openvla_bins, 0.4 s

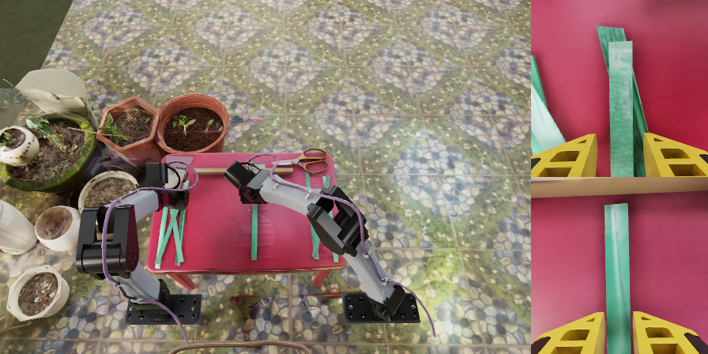R -35 57 1075, -3 8 100, 100 2 3, 13. L -289 67 1076, 11 4 99, 98 18 -11, 26. Camera 995, -1 -47 -88

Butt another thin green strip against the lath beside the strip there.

128 128 128 128 127 128 0 128 128 128 128 128 128 67
